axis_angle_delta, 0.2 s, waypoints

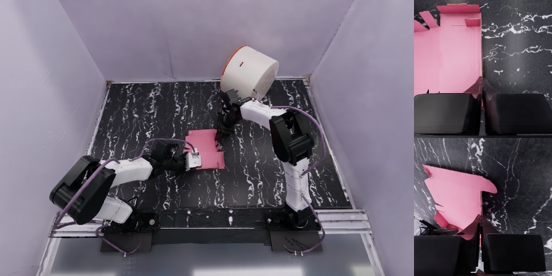R 368 -31 31, 11 46 -88, 4 -89 -46, 1. L 210 72 28, 12 -81 -58, -99 -5 -13, 1. Camera -127 16 856, 51 0 -86, -1 -100 0

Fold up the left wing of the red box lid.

right position: -0.3 -0.3 -0.2; rotation: -1.00 0.04 -0.08 13.5; gripper: 0.0
left position: 0.1 -0.2 0.2; rotation: -0.01 0.35 -0.94 0.5; gripper: 0.0
